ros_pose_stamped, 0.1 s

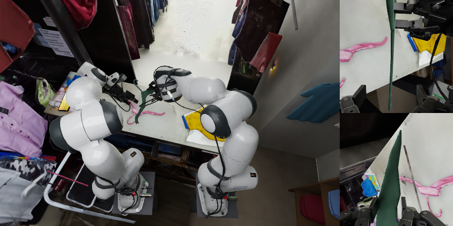R 552 167 194, 32 70 -64, -59 -38 -71, 41. L 439 254 227, -13 -65 -75, -27 -70 66, 85. Camera -171 -3 1184, 50 3 -87, 3 -100 -1
right_pose: {position: {x: 0.5524, y: 0.1668, z: 0.1938}, orientation: {x: -0.830, y: 0.361, z: -0.007, w: 0.426}}
right_gripper: {position: 0.0413}
left_pose: {position: {x: 0.4393, y: 0.2541, z: 0.2267}, orientation: {x: 0.922, y: -0.152, z: -0.013, w: 0.357}}
left_gripper: {position: 0.0845}

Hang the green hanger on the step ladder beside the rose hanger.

right_pose: {position: {x: 0.5502, y: 0.1651, z: 0.1948}, orientation: {x: -0.831, y: 0.360, z: -0.008, w: 0.425}}
right_gripper: {position: 0.0018}
left_pose: {position: {x: 0.4359, y: 0.2326, z: 0.2085}, orientation: {x: 0.922, y: -0.171, z: 0.002, w: 0.348}}
left_gripper: {position: 0.0837}
